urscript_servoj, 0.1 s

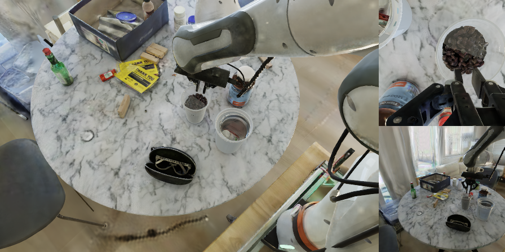R joints 19 7 -28 -132 13 137 41, 508 -61 146, -2 10 -99, 87 49 4, 20. Camera 163 288 844, 34 -29 -89, -65 -76 0
servoj([0.3322, 0.1294, -0.4847, -2.3119, 0.2270, 2.3919, 0.7189])
rq_move(196)

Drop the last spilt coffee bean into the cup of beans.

servoj([0.3320, 0.1243, -0.4866, -2.3091, 0.2213, 2.3841, 0.7217])
